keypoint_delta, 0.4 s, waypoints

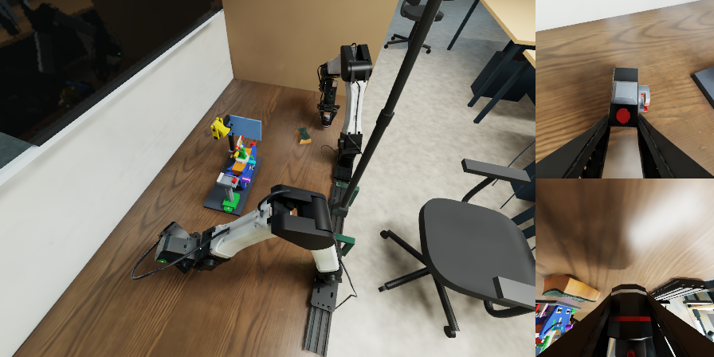R 292 735 931, -4 85 -53, 100 0 -9, 38. L -263 708 276, -53 74 42, 60 -2 80, 33. Camera 782, 0 79 62, 100 0 0

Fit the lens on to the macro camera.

R500484502512503506488503508 L501481501484497488501494511
